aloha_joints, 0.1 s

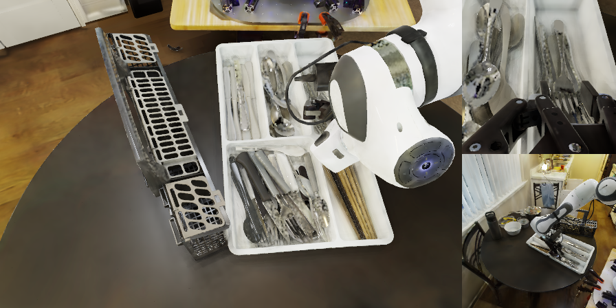R joints -28 53 37 -100 -24 92 19, 417 40 40, -76 -7 -65, -9 100 1, 39. Camera 825 -152 569, -46 -2 -89, -2 100 -1
[-0.485, 0.929, 0.652, -1.741, -0.421, 1.600, 0.327, 0.44]

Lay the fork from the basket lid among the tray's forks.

[-0.484, 0.926, 0.651, -1.737, -0.416, 1.583, 0.326, 0.45]
